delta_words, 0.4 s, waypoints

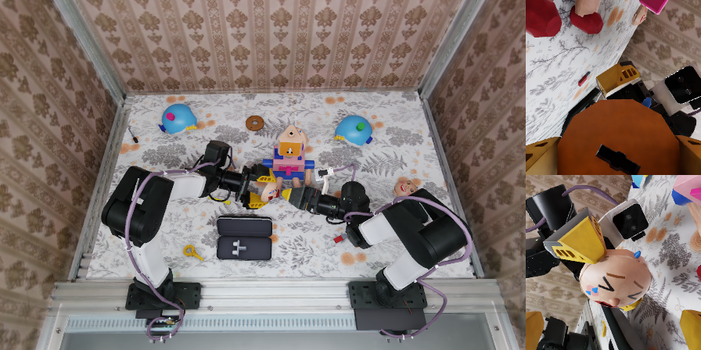R 55 832 404, -92 14 38, 28 89 35, 91. L -6 848 427, 95 28 -13, 31 -83 47, 70. Camera 958, -2 87 49, 100 3 0

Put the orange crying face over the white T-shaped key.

R tipaway 0 open 1 L right 2 up 7 away 1 tipaway 2 tipright 1 close 41
